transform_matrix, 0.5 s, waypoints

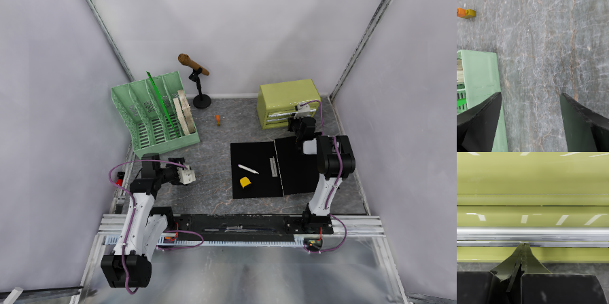R 523 -276 84, 97 16 -20, 15 -99 -4, 0. L 219 227 132, 53 -63 -57, -80 -14 -59, 61. Camera -165 7 948, 49 3 -87, 1 -100 -3
right matrix: 0.201 0.153 0.968 0.523 -0.011 -0.987 0.159 -0.276 0.980 -0.043 -0.197 0.084; gripper: 0.000
left matrix: -0.291 -0.796 0.532 0.219 -0.765 -0.141 -0.629 0.227 0.575 -0.589 -0.568 0.132; gripper: 0.061

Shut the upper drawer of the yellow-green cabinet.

right matrix: 0.157 0.138 0.978 0.472 -0.022 -0.989 0.143 -0.280 0.987 -0.044 -0.152 0.104; gripper: 0.019
left matrix: -0.286 -0.799 0.530 0.219 -0.771 -0.137 -0.622 0.227 0.570 -0.586 -0.576 0.132; gripper: 0.062
